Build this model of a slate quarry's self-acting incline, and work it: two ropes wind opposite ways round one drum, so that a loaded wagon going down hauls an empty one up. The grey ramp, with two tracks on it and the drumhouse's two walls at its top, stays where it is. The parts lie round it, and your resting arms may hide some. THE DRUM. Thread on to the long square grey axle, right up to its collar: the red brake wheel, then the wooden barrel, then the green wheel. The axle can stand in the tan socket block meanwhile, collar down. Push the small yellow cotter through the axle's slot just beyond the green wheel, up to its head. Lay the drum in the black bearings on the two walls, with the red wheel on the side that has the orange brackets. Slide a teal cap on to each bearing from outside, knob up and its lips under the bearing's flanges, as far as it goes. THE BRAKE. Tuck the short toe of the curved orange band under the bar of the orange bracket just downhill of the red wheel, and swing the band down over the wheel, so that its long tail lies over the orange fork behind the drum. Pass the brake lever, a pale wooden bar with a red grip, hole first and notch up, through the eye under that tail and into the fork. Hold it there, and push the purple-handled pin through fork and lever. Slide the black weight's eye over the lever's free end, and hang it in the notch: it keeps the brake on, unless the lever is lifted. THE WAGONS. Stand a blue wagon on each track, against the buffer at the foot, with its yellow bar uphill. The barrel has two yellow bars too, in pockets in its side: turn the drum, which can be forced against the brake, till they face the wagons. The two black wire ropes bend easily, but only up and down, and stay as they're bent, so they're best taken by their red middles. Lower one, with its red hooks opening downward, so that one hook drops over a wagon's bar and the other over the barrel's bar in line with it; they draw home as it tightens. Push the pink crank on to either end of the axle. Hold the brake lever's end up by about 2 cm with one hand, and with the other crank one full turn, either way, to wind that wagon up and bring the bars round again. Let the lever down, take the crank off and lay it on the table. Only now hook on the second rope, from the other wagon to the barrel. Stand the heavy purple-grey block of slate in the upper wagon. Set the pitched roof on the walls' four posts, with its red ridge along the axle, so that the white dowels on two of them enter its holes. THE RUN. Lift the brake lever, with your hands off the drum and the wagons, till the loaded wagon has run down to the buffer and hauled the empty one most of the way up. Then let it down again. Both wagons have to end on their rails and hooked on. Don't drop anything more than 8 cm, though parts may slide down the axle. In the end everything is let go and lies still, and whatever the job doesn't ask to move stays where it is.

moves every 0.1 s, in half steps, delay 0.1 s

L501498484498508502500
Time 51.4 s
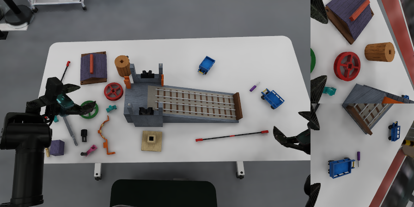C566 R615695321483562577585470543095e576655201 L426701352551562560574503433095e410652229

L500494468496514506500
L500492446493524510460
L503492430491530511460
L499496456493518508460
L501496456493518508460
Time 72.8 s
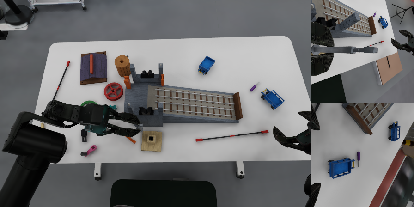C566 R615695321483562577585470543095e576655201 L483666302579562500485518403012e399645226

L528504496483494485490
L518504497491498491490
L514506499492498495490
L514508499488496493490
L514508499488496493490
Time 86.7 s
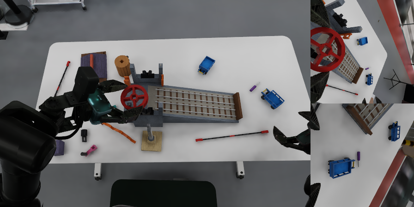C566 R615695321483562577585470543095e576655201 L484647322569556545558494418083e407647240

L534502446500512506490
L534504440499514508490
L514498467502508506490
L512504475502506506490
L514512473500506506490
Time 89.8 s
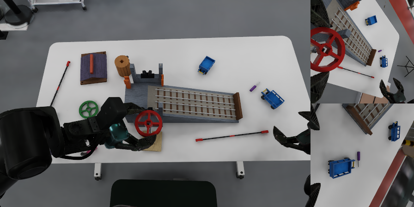C566 R615695321483562577585470543095e576655201 L494657304569564535546500411083e388631240

L500542496
L498544494
L498538494
L498532496
L500528494
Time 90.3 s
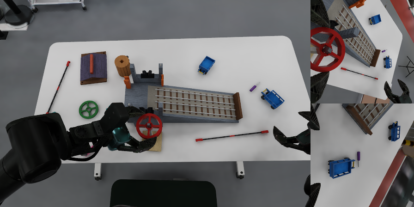C566 R615695321483562577585470543095e576655201 L494665304569564535546500411083e386631236

L500534494
L498544496
L498560494
L498570494
L487592489494500506490
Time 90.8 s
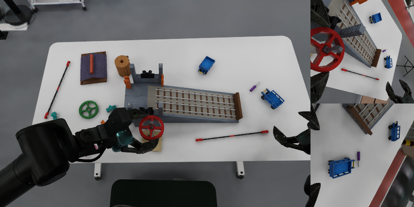C566 R615695321483562577585470543095e576655201 L495674305570562536545501411083e386632232

L497570490
L497548492
L497540492
L498538496
L498538494
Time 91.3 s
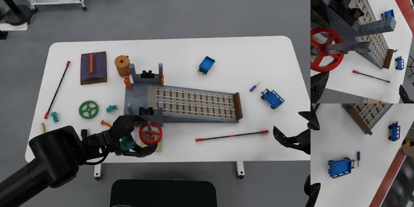C566 R615695321483562577585470543095e576655201 L494688304569564535545500411083e386633229

L498530494
L498524494
L500520496
L500520496
L500518496
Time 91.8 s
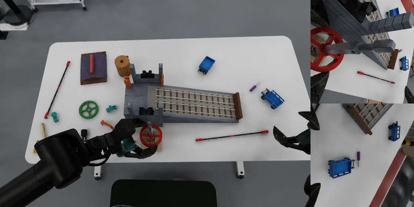C566 R615695321483562577585470543095e576655201 L494694304569564535545500411083e387634228

L498518496
L498514496
L500508496
L500504496
L500502498
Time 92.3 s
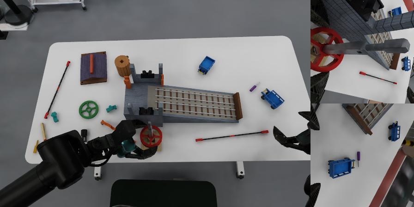C566 R615695321483562577585470543095e576655201 L494696304569564534545500411083e387635228

hold
hold
L500502498500500500514
L500502498500500500512
L500500498500500500511
L500500500500500500506
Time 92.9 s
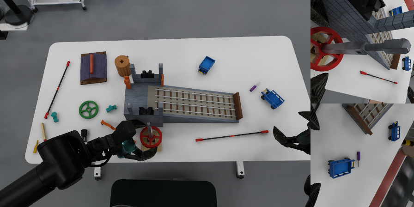C566 R615695321483562577585470543095e576655201 L494697304569564534545499411091e387635228

hold
hold
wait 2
L484484493
L469470484
L451462490496494502500
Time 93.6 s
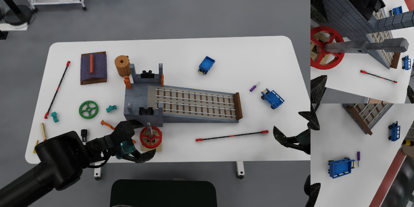C566 R615695321483562577585470543095e576655201 L492695302569564534545499411095e386633227

L444460498490490501500
L442468524488486503493
L443478544488482505493
L446480554490482505494
L450482561492482503500
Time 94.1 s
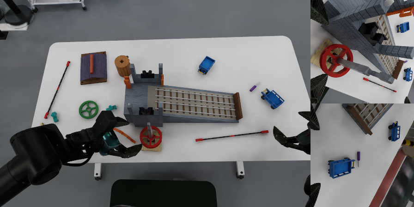C566 R615695321483562577585470543095e576655201 L478688305563570534555491417090e380626227

L453484565494482502500
L455486565494482502500
L473490544496488502500
L477490546498490500500
L470492556496486500500
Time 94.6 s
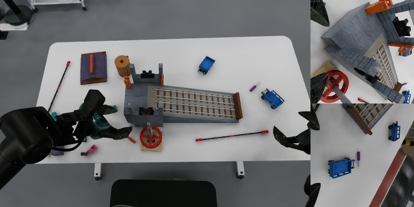C566 R615695321483562577585470543095e576655201 L468686318557574537566487426088e382627232

L461490567494482500500e524520532
L479490547498488500500e519516521
L481488549498488500500
L472492558496484500500
L469488572498482498500
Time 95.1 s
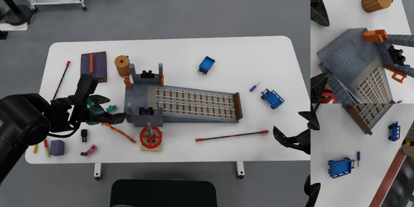C566 R615695321483562577585470543095e576655201 L460686331551576540575484435088e387630239

L483490547498488498500
L483490547498488498500
L478490559496484498500
L473488572496480498500
L487488547498488498500
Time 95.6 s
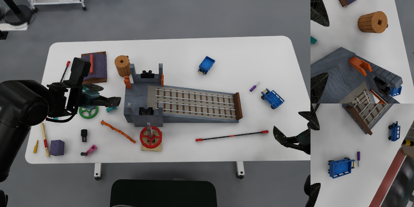C566 R615695321483562577585470543095e576655201 L454685345546577545583481447088e392632247

L491488547498488498500
L484490563496482498500
L485486575496480496500
L490486549498488498500e512484533
L498488550500486500500e519484537
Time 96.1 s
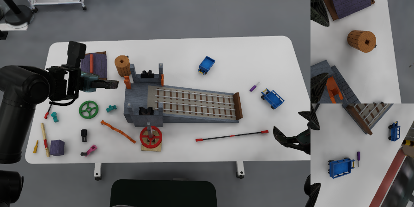C566 R615695321483562577585470543095e576655201 L450683359541578548589478460088e400631257

L500494562498482504500
L511490569496482502500
L509488547498488502500
L515494537497490508500
L520502535495490512500
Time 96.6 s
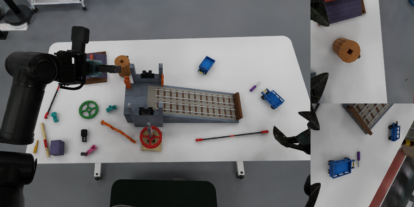C566 R615695321483562577585470543095e576655201 L450682371532579551594480472088e407629267

L530496534497492510500e541478541
L520496529497492510500e530476532
L513498517498496506500
L515500513500498506500
L509506511499496510500
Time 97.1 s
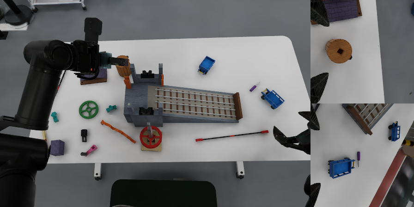C566 R615695321483562577585470543095e576655201 L454683379520584551597489480088e417625275

L513506509497496510500
L513506509497498510500
L510502507500498506500e505486510
L508504505500498506500e503486510
L500510504499498512500
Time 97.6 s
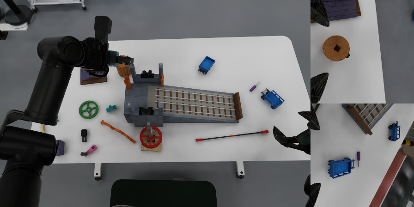C566 R615695321483562577585470543095e576655201 L457685380512586550599496483088e422623278

L506504504500498506500
L508498503
hold
hold
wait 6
L500514506500506500500
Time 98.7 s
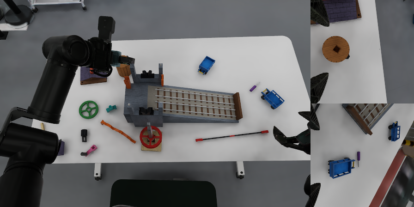C566 R615695321483562577585470543095e576655201 L457686381508586550599500484088e423622280

L499530512500512500500
L493534512500510504500
L493530510500508504500
L499526508
L497524508
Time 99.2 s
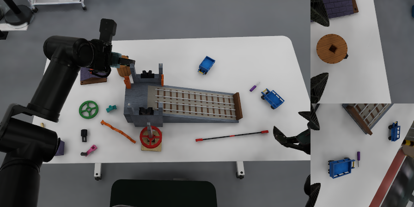C566 R615695321483562577585470543095e576655201 L457692384512586549597499477088e424620281

L504524506
L504524506
L504524506
L502522506
L502512504500500502460
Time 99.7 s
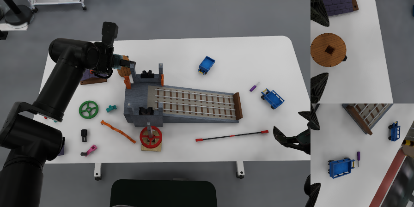C566 R615695321483562577585470543095e576655201 L457697386512586549597499477088e426619282

L502506500500500502460
L502502500500500502460
L500502498500500502460
L500502498500502500460
L502502500500502500460
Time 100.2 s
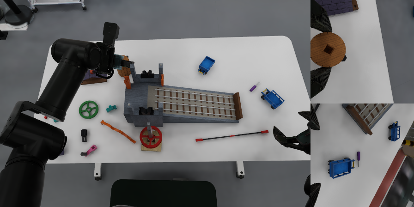C566 R615695321483562577585470543095e576655201 L458698386512586549597500477064e428619283

hold
L498486500
L498470498
L502458502
L504454506
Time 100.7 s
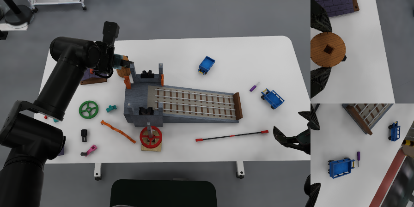C566 R615695321483562577585470543095e576655201 L457696385511587548597501477064e427618283

L504472506
L504486506
L504494502
L502496502
L504496502
L504496502
L502496502
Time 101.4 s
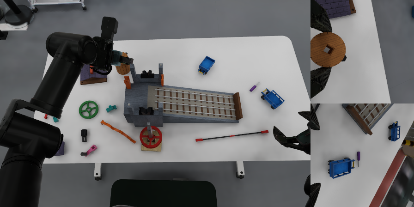C566 R615695321483562577585470543095e576655201 L457692386511587549597501477064e426617283

L502496502
hold
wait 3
L496500496498508498490
L493498489498514496490
L477498484498524498490
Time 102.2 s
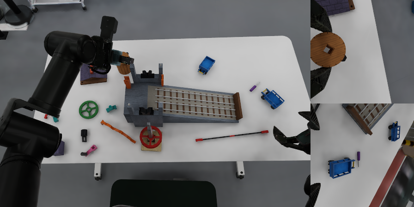C566 R615695321483562577585470543095e576655201 L458691386516586548596497473064e424616283

L478500476496532496490
L470498474498534498490
L470498472498536496490
L468500470498536496490
L468500470500536498490
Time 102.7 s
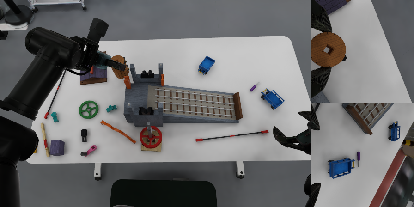C566 R615695321483562577585470543095e576655201 L455690380534586539585490448064e414613281

L470498468500536500490
L470500466500536500490
L472500468502536500490
L472502466502536502490
L474500466502538502490
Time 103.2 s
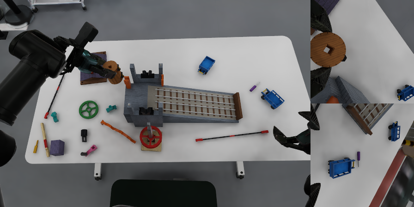C566 R615695321483562577585470543095e576655201 L449688371549584524559488420064e404609277

L474500466502536502490
L470504468502534504490
L472506468504536504490
L476508470506536504490
L476512470506534506490
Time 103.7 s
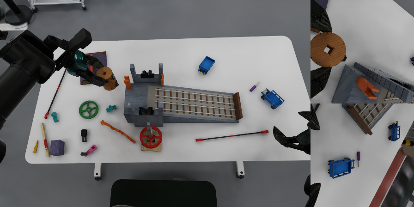C566 R615695321483562577585470543095e576655201 L445687362554583508528491404064e401607275

L480518475506532506490
L481520479508532507490
L487528485506524506490
L493534487504516506490
L499526492502508504490
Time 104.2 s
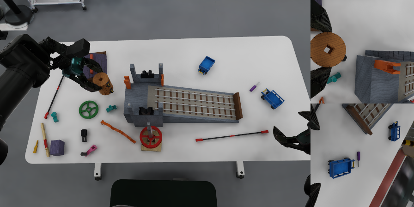C566 R615695321483562577585470543095e576655201 L441690358551586500501499400064e402608276

L498524496
L498524498
L498524496
L500522496
L500516498
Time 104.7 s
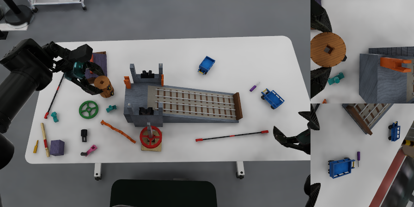C566 R615695321483562577585470543095e576655201 L441695357551586499499500400064e404610276

L498516498
L498520496
L498518496
L500512496
L498508498
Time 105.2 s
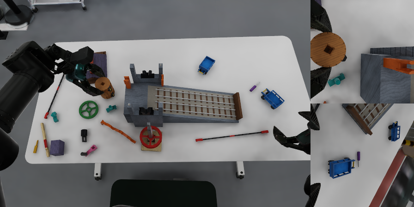C566 R615695321483562577585470543095e576655201 L441697357551586499499500400064e406612277

L498508498
L498506498
L500506496
L500504496
hold
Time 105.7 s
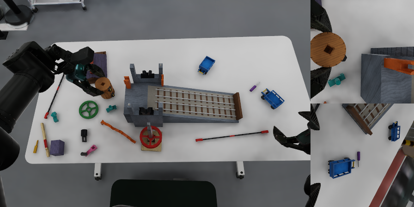C566 R615695321483562577585470543095e576655201 L441698357551586499499499400064e406612277

hold
hold
L498502500500500500514
L498502500500500500513
L500500500500500500511
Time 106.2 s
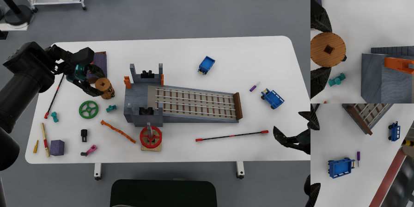C566 R615695321483562577585470543095e576655201 L441698357550586499499499400064e406612277

L502500500500502500505
hold
hold
hold
hold
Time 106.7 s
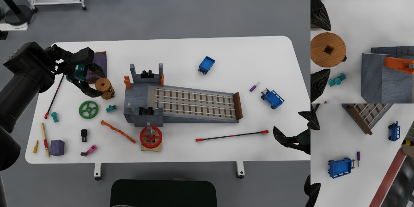C566 R615695321483562577585470543095e576655201 L441698357550586499499499400076e406612277

L488480499
L476460500
L470448506500492498500
L475448506500484494500
L484456505501474490500
L488466503499468486500
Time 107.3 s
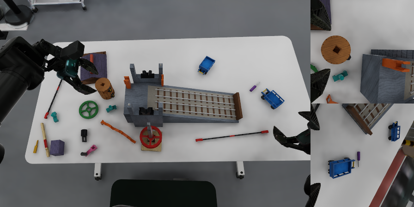C566 R615695321483562577585470543095e576655201 L436689357552585502507498400076e399608273

L494474498499466486512
L496480498499464488512
L502482494499466490510
L502486494499466490500
L506488494499464490500
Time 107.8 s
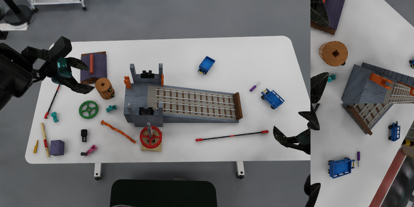C566 R615695321483562577585470543095e576655201 L434684357557580520538496408087e387606263

L504490494499464492500
L509488491498466494500
L509490491498464496500
L513490491498464496500e486512471
L513492491498464496500e490516475
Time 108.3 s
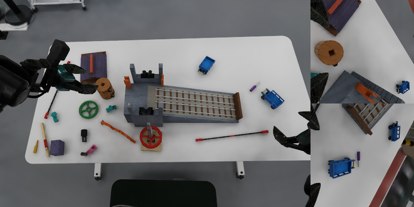C566 R615695321483562577585470543095e576655201 L435681357551577538567492426088e381605256

L513492491498464498500
L511494489496464500500
L513494489496464500500
L513496489496464500500
L515498489496466502500
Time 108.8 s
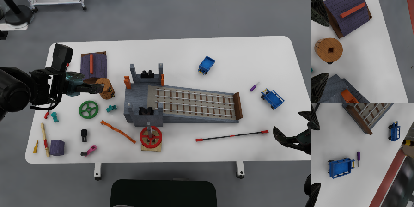C566 R615695321483562577585470543095e576655201 L437680355534578552589491455088e380608252

L515498489494466502500
L517500491494466502500
L515502493494466504500
L515506493492466503500
L514508495492466503500
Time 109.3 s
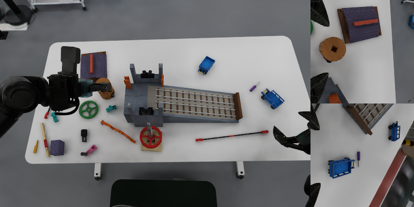C566 R615695321483562577585470543095e576655201 L438681353512582556599495487088e384614253

L512512499492466503500
L510516499492468503500e537542515
L508512499496480502500e526530508
L508512501496486498500
L500512502496482502500
